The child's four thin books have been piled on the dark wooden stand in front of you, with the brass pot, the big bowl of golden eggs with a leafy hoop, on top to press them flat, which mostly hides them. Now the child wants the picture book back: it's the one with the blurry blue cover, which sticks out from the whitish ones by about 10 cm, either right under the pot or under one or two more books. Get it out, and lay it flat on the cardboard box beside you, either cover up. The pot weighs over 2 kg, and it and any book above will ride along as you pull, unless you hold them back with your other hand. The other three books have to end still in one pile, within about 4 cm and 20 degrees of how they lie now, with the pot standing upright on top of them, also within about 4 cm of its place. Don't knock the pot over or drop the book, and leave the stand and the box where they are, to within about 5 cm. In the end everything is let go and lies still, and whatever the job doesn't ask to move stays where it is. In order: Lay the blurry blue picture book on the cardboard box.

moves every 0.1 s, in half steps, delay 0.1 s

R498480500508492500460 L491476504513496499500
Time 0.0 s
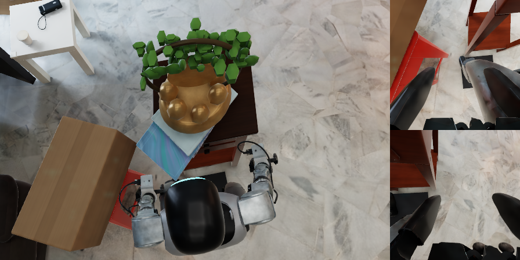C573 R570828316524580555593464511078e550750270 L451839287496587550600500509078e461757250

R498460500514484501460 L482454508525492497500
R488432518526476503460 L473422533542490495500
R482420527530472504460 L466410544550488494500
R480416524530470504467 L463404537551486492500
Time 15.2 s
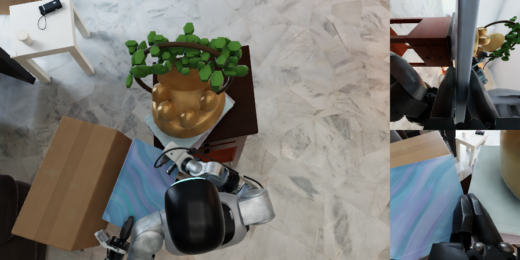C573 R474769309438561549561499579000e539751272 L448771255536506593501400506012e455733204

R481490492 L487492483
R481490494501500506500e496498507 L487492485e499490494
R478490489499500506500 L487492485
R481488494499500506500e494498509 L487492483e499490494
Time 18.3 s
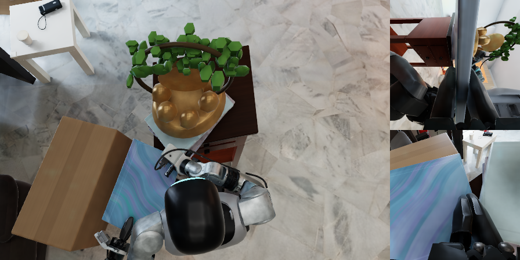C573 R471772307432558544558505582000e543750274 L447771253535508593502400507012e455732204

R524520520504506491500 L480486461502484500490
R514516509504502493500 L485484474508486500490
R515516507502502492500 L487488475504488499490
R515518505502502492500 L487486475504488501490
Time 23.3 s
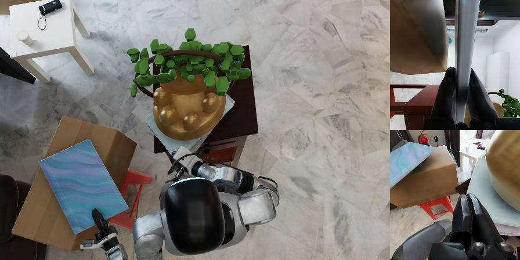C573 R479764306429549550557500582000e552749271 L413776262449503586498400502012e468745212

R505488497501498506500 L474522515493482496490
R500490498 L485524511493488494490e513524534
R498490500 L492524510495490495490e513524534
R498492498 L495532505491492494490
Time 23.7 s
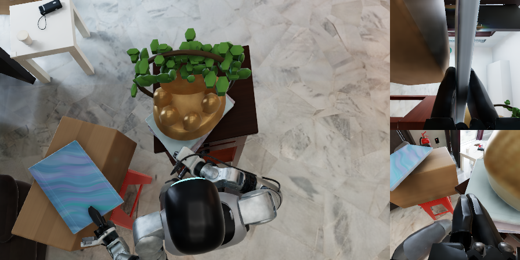C573 R481763306428548549557500582000e554749271 L409778264439502579498400502012e470749216

R498492498 L497528505491496494490
R497492497 L496524507493496494490
R498494500 L497520512495496495490
L497522512495496495490
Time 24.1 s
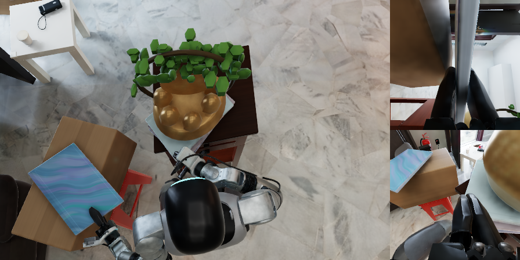C573 R481763305427548550557501582000e554749271 L409781263436504576498400503012e471751219

L497522512495496495490
L497518512495498495490e504512519
L499514512495500495490e504510517
L501510513497502495490
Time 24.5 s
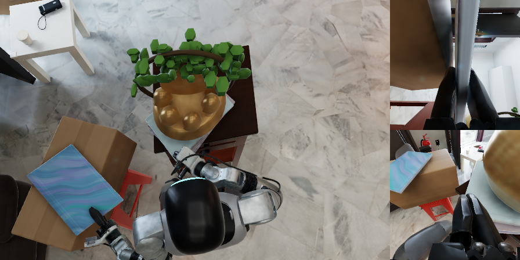C573 R481762305427547550557501583000e554749271 L408783263433504574498400503012e471752221

L502510511495502495490
L501510513495502493490
L501510515495502493490
L499506512
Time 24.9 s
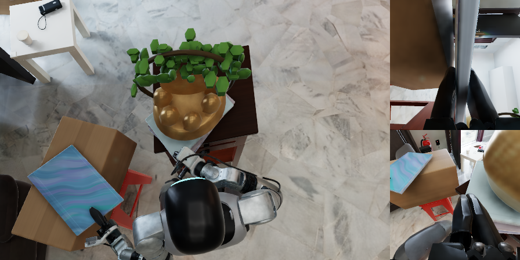C573 R481762305427547549556501583000e554749271 L408784263433506574497400505012e472752222

L500502508
L501500504
hold
hold
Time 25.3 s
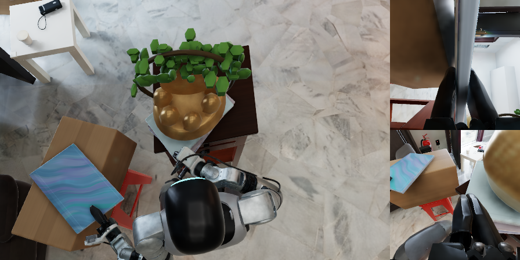C573 R481762305427547549556501583000e555749271 L408784264434507575496400505012e472753222

hold
hold
L500502500500500500540
L500502500500500500540
L500506500498502500540
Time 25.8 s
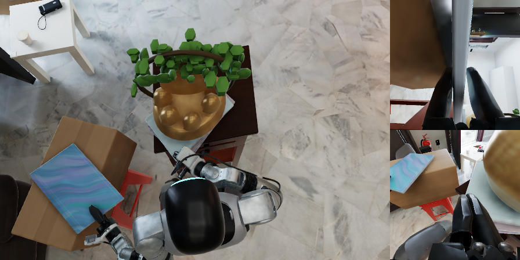C573 R481762305427547549556501583000e555749271 L408784265434506575496400504030e472753222

L500506498498500498539
L502508498498500498525
L502508500497500497511
L502506500
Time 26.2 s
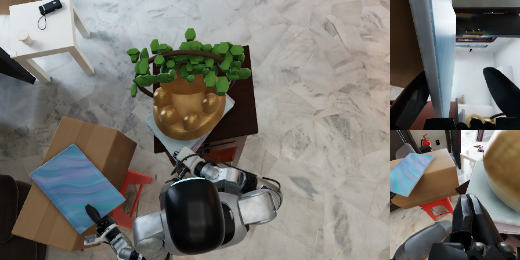C573 R481762305427547549556501583000e555749271 L408783265434505575497400504077e471753222

L502506498
hold
hold
L505500478
L507500457
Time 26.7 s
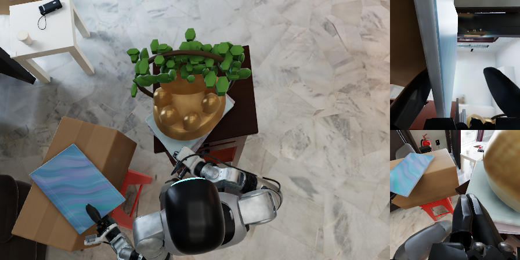C573 R481762305427547549556501583000e555749271 L408784264434507575496400505077e472752222

L511502441
L507498440
L503498447
L501498455
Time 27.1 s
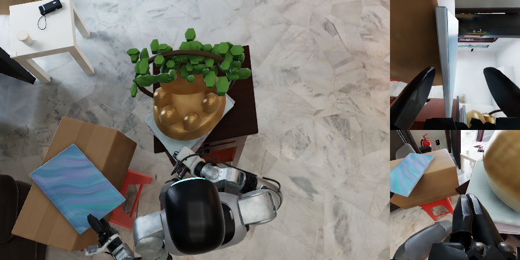C573 R481762305427547549556501583000e555749271 L410784255434507575495400505077e471750218

L501500467
L500500471
L498498473
L498498473
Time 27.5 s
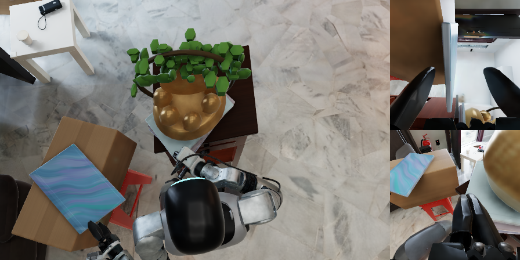C573 R481762305427547549556501583000e555749271 L411784251434506575495400504077e471749216

L499498477
L498500479
L498500479
L498500479
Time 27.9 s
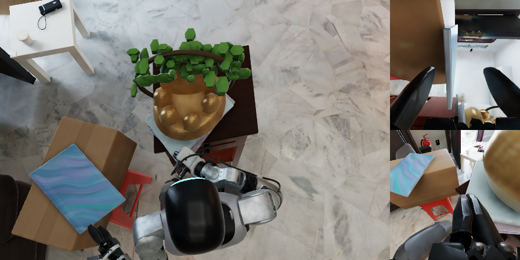C573 R481762305427547549556501583000e555749271 L411784248434506575495400504077e470748215

L498500479
L497500483
L497500487
L498500491
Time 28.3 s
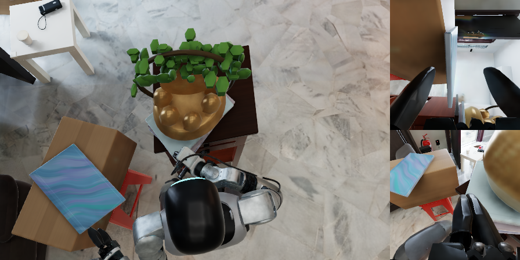C573 R481762305427547549556501583000e555749271 L412784246434506575496400504077e469748214

L498500491
L497500493
L497500493
L497500495
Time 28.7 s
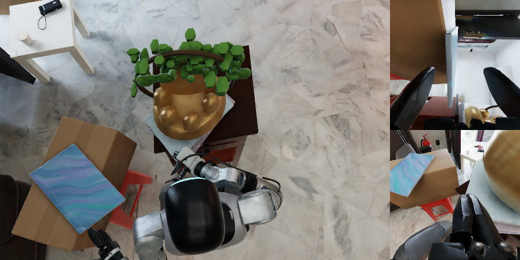C573 R481762305427547549556501583000e555749271 L412784245434507575495400505077e469747214

L497498495
L498498498
hold
hold
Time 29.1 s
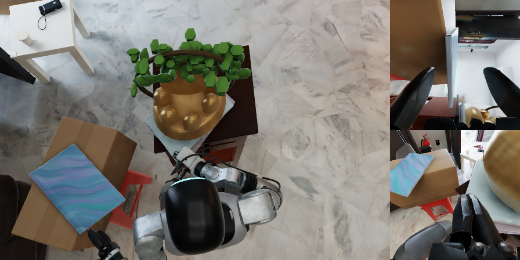C573 R481762305427547549556501583000e555749271 L411784245434507575495400505077e469747214

hold
hold
hold
hold
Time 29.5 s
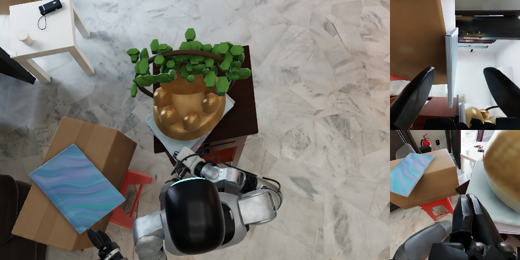C573 R481762305427547549556501583000e555749271 L411784245434507575495400505077e469747214

hold
hold
hold
hold
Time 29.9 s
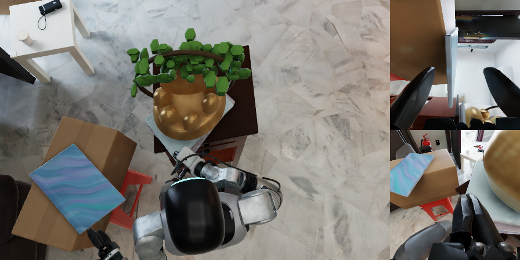C573 R481762305427547549556501583000e555749271 L411784245434507575496400505077e469747214

hold
hold
hold
hold
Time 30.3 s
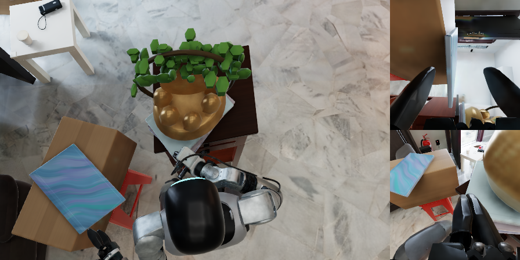C573 R481762305427547549556501583000e555749271 L411784245434507575496400505077e469747214

done
